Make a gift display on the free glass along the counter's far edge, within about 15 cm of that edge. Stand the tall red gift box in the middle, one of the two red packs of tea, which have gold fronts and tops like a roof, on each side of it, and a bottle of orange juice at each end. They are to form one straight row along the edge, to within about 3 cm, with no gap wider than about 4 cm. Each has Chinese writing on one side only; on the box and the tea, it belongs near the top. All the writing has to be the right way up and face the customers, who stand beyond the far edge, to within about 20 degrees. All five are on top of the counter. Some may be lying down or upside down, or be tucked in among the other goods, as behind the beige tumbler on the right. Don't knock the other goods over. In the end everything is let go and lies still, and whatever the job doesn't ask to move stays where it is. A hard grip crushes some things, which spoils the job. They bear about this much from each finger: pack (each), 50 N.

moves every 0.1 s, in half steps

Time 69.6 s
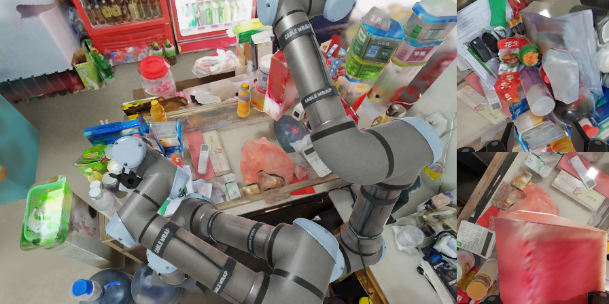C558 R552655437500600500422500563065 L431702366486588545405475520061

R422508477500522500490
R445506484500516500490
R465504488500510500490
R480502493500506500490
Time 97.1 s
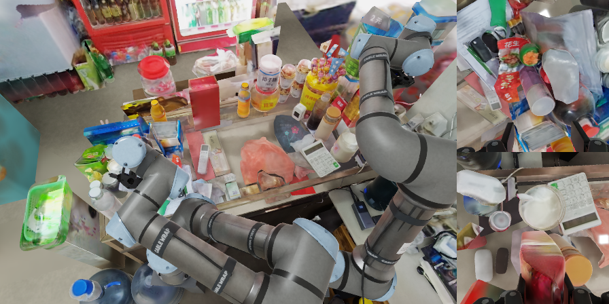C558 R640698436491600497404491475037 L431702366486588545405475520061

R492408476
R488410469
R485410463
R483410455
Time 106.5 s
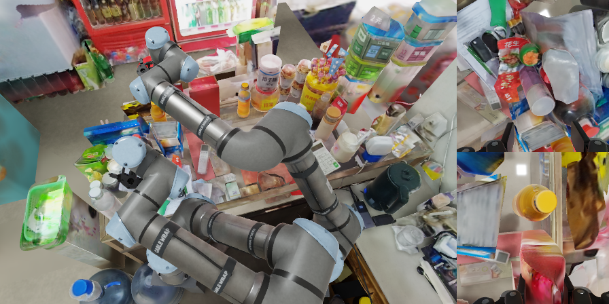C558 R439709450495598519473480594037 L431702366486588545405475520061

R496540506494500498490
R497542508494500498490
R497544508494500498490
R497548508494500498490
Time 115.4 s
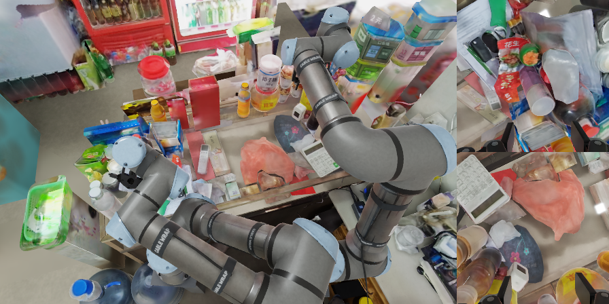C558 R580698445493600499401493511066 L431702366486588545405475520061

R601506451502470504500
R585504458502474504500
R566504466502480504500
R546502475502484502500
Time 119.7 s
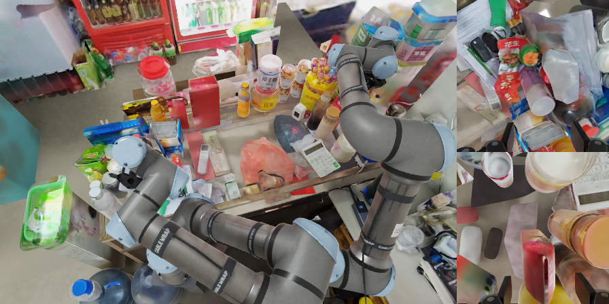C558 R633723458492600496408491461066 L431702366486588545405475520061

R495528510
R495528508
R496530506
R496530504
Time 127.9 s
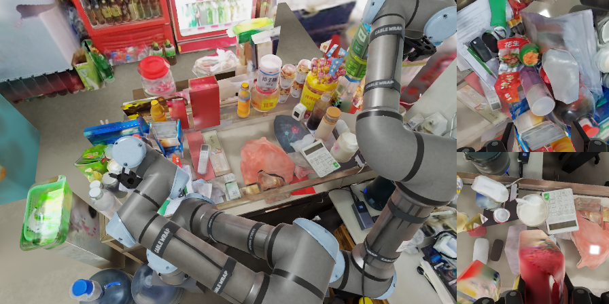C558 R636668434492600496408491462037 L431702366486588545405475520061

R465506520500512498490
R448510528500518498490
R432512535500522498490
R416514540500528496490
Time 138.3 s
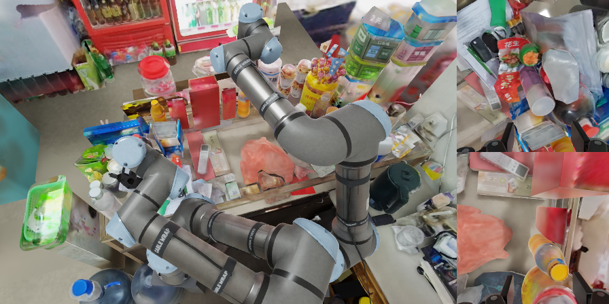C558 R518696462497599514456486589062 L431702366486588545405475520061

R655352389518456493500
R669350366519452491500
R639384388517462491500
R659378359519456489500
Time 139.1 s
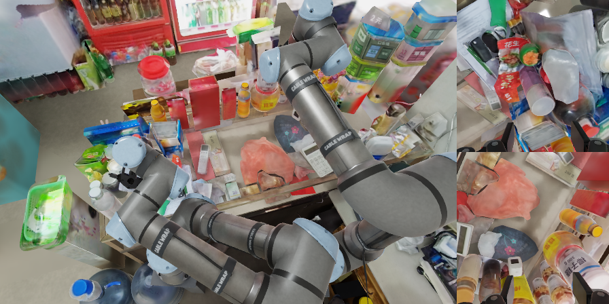C558 R555666430498596528426480564062 L431702366486588545405475520061

R628444351517460485500
R637454332519458481500
R636468323519456479500
R640480308520454475500
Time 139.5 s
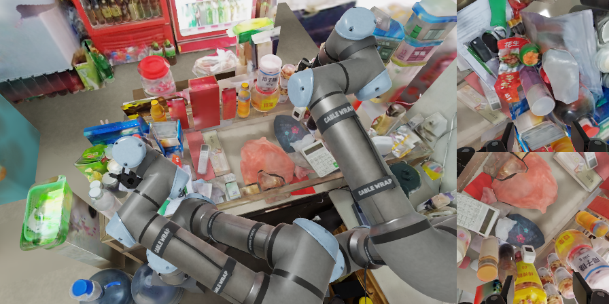C558 R569660412499594534415481550062 L431702366486588545405475520061

R637494306520454473500
R624506317518456473500
R604516341516462475500
R582520370513468479500
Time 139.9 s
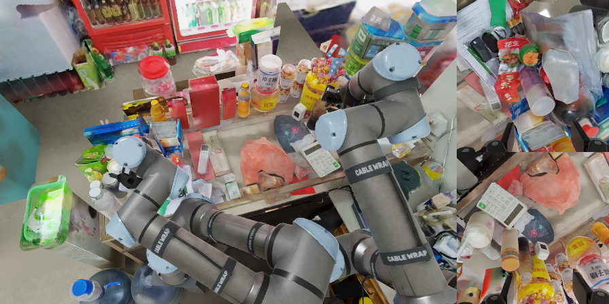C558 R587659387502590543405489529062 L431702366486588545405475520061

R558520406509478485500
R536514441505486492500
R520510467504492496500
R511506483
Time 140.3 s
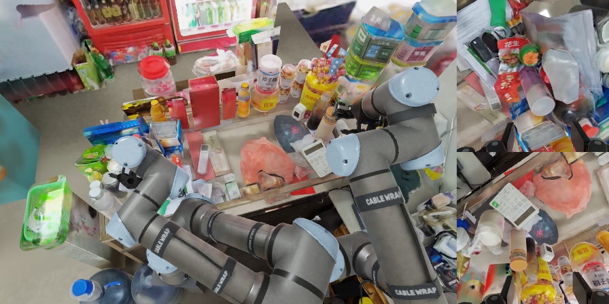C558 R592660378503589546403492522062 L431702366486588545405475520061

R506504494
R502502498
hold
hold
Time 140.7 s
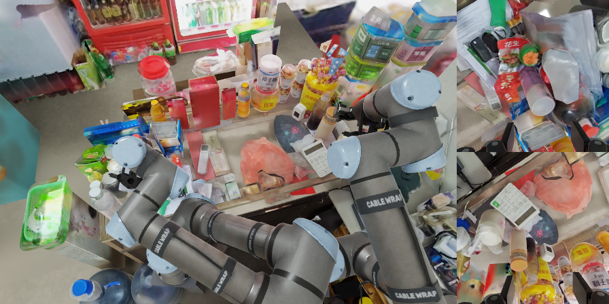C558 R593661378503589546403493521062 L431702366486588545405475520061

hold
hold
hold
hold
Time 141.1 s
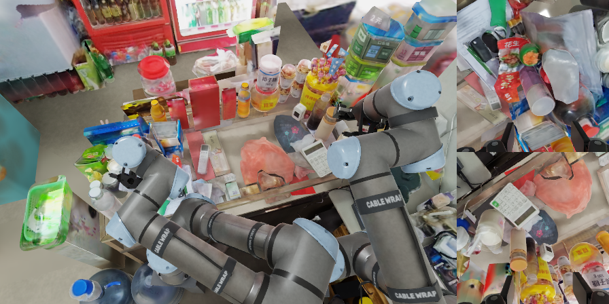C558 R593661378503589546403492521062 L431702366486588545405475520061

hold
hold
hold
hold
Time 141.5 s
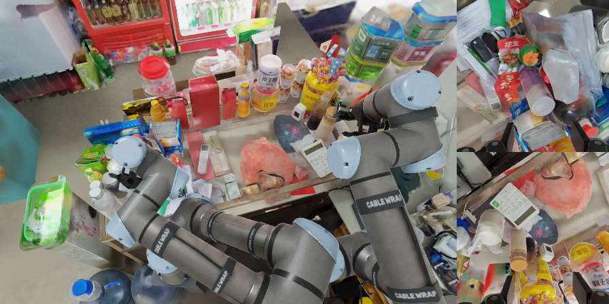C558 R593661378503589546403492521062 L431702366486588545405475520061

hold
hold
hold
hold
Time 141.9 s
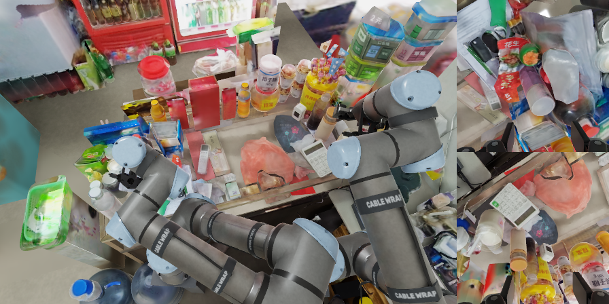C558 R593661378503589546403492521062 L431702366486588545405475520061

done
